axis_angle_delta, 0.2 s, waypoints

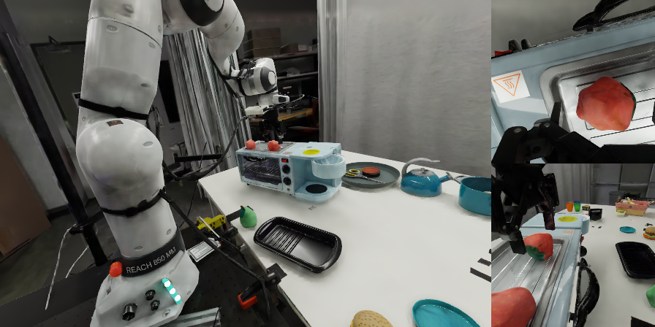R 546 321 229, -2 -2 -100, -12 99 -1, 88. Camera 56 -424 466, 39 86 -33, 87 -46 -17

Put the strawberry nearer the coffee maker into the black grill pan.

position: 0.0 0.2 -1.4; rotation: 0.47 -0.88 -0.03 1.5
